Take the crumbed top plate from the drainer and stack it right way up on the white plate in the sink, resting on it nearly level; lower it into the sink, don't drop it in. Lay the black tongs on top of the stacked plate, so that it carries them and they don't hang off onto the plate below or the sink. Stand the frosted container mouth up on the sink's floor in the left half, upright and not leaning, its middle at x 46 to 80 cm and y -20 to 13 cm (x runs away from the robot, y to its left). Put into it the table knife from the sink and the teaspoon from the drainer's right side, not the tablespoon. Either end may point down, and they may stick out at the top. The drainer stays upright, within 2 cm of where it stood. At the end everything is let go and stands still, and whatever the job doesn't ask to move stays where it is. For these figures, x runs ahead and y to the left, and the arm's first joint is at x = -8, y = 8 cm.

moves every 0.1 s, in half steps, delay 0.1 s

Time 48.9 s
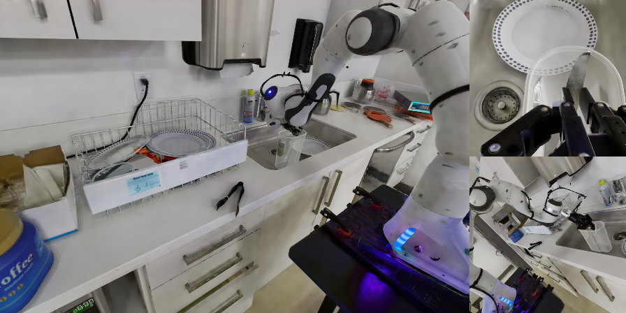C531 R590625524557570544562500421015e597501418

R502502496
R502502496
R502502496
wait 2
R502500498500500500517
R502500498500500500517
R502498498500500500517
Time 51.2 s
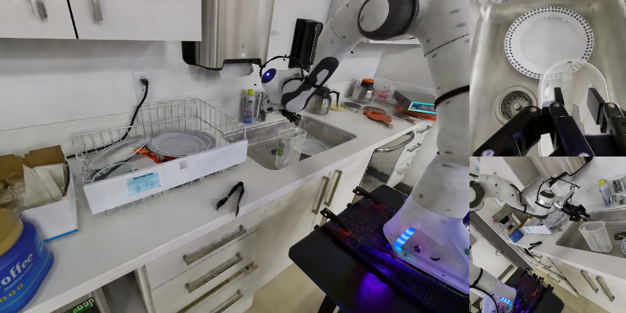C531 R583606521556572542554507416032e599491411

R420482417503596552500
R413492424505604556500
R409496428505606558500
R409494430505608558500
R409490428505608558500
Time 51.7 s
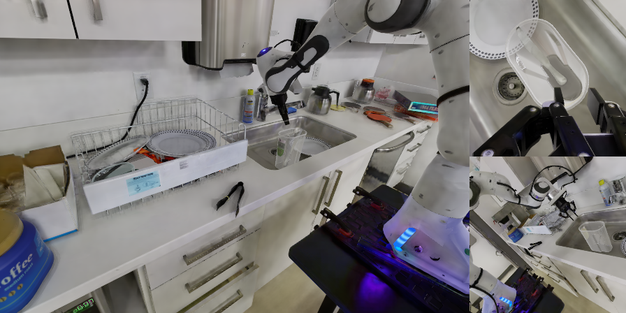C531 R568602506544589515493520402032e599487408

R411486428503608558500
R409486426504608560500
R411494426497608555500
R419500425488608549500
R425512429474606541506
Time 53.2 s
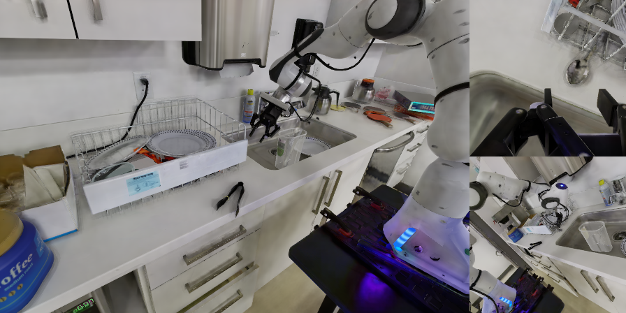C531 R528614476446573459424479562055e607494417

R423534469428600529505
R444522479448570521500
R467508487469540513500
R480492500485518507500
R483480510493510507500
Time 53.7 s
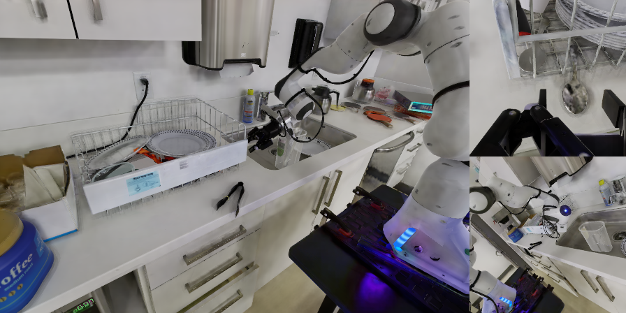C531 R519622471422553468462499592062e610499422

R483480512497508506500
R485480509497506506500
R489484509499504506500
R493488507
R496492504
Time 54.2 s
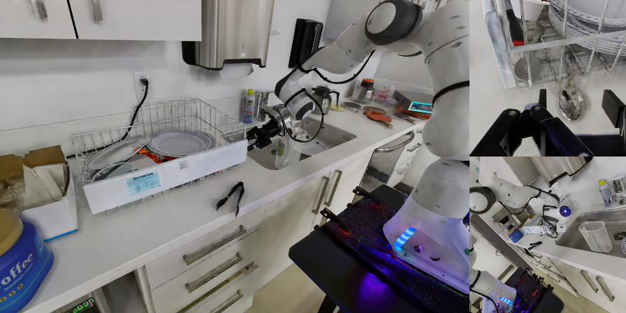C531 R517620471419551470465500594062e611499422

R498496502
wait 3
R485520493
R473540490
R463558487
R457574490
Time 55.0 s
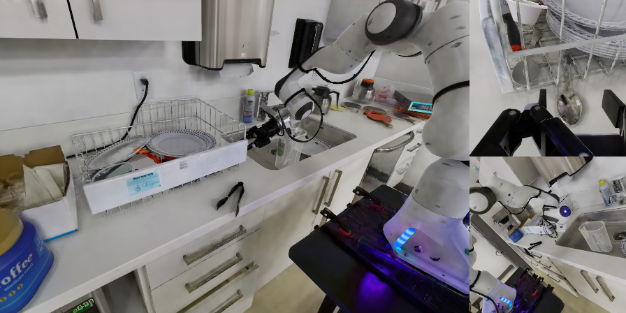C531 R515620471419550470466501594062e610500423

R459576496
R466570499
R478556506
R487546509
R493534511
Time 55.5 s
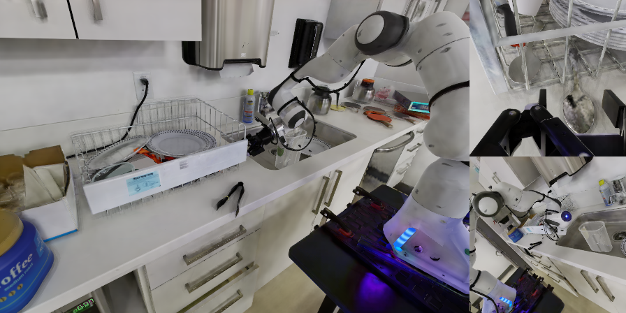C531 R510629468419549469465502594062e607506425

R495528509
R495524507
R497522506
R497520506504500498460
R496520504504500498460
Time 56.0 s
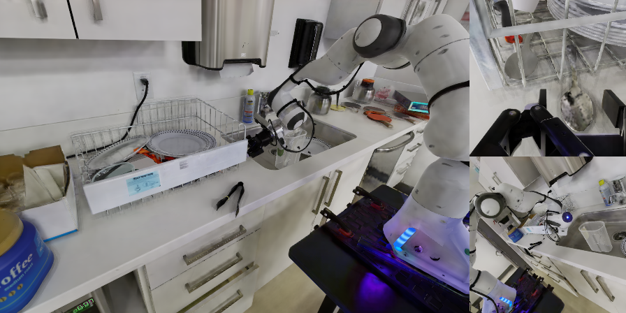C531 R510631469418549469465501594061e607508426

R496518502504500500460
R496514500504500500460
R498510502502500500460
R500506500500500498466
R502506500500500498466
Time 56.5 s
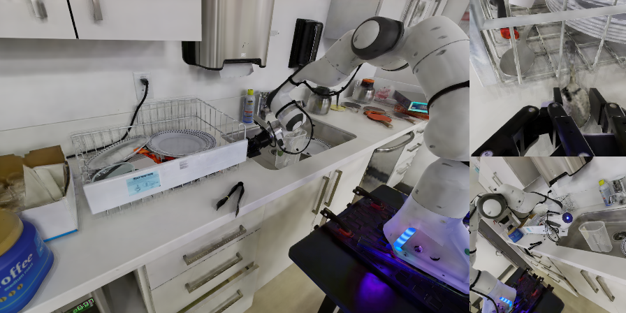C531 R509632470418549470466500594035e606509427

R504506498500500498466
R504506498
R504506498
R504506498
R504506498
R504506498
R504506498
R504506498
R504506498
R504506498
R504506498
R504506498
R504506498
R520504504
R539500510
R562498520
R583496527
R605492530
R617490527
R625472523
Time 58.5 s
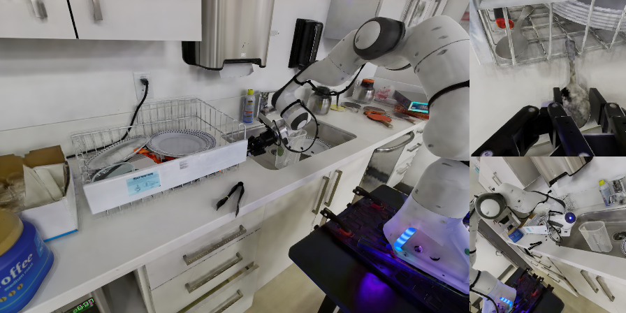C531 R517632475418550472467499595035e609508427

R624456519
R609416510510482495490
R591378504522468494490
R568342498537450489490
R555324491549440483490
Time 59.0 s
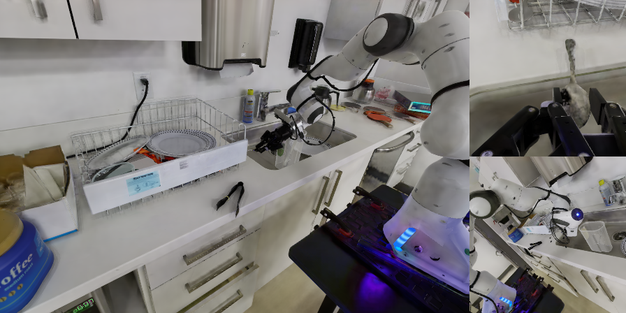C531 R536627483422554470461494592035e616503426

R558336495556432481490
R566356500560428478490
R584392518564422476490
R598420535566420476490
R605440555566418476490
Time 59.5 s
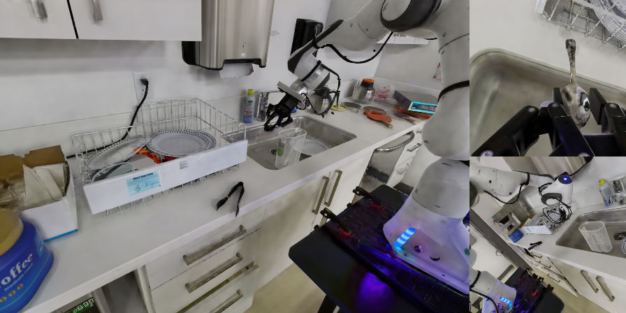C531 R545603489444576468425471560035e616488415

R609450566566418476490
R607456576568418476490
R606456581570418475490
R604454579572416473490
R603452577572416473490
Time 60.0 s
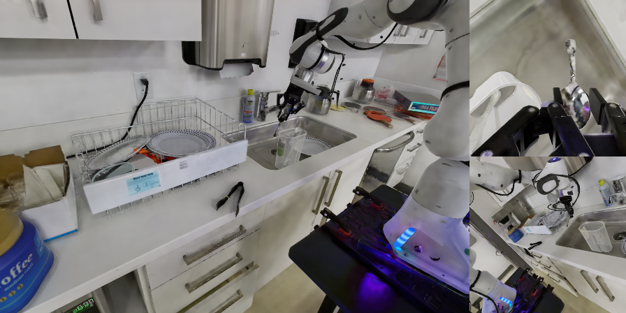C531 R563596506470594486405470501035e616483411

R607452570572416473490
R608452564570416471490
R583462532548440479490
R558472503525464486490
R535480483509482491490
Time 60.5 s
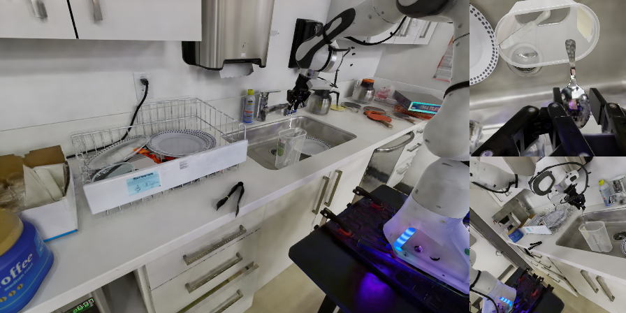C531 R578591522483597517413494450035e618480407

R524484480503490494490
R520484480502494496490
R518486480
R516486482
R513488487
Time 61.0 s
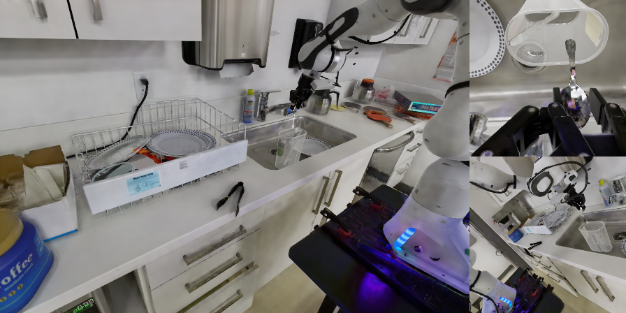C531 R580590522485597519416498446035e619478405

R507494491
R501498494
R496502498
R494504503
R496504504
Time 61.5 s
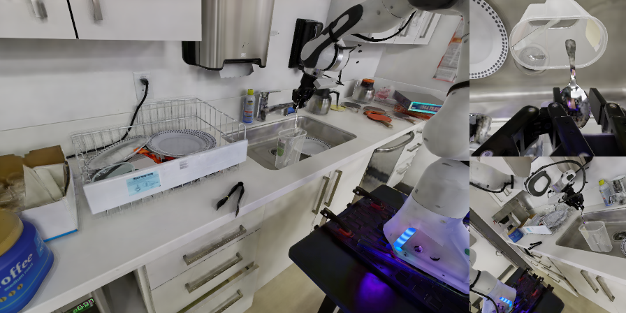C531 R582588520485597519416498445034e620476403

R498502504
R499502506
R498502504
R498502504
R498502504
R498502504
R498502504
R498502504
R498502504
R498502504
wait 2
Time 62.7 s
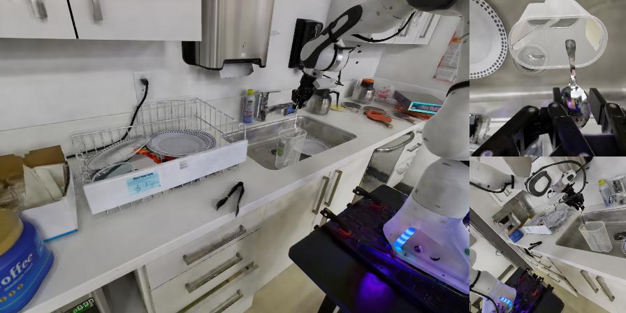C531 R581588520485597519417498445034e619476403

hold
hold
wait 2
R498540498
R498582500
R498620502
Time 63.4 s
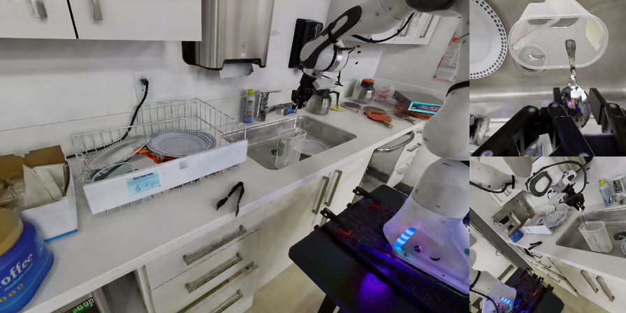C531 R581590520485597519417498445034e619478405

R496644504
R497652506
R495650507
R497634506
R495618511504500502490
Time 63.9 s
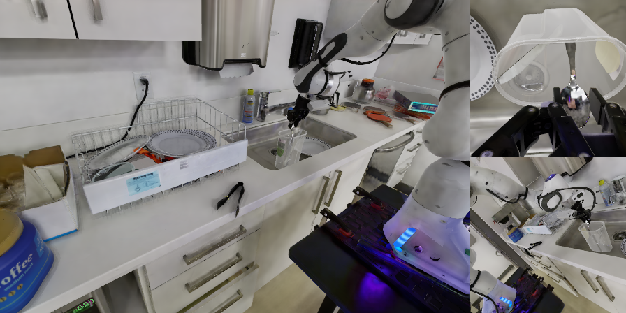C531 R581616519486598517416497446034e617487415

R495598513
R495586514
R497578514
R497576512
R497554512
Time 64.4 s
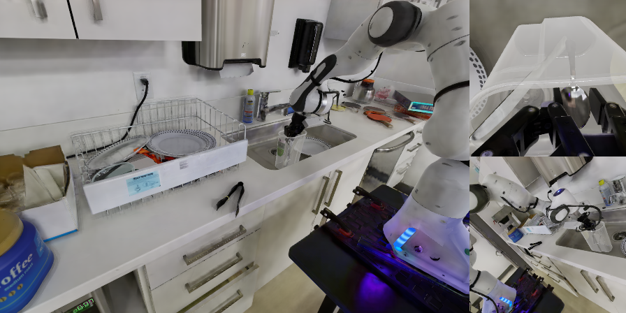C531 R581634519486598517415497447034e615498423

R499532510
R499512510
R499500510
R499496508
R501496506
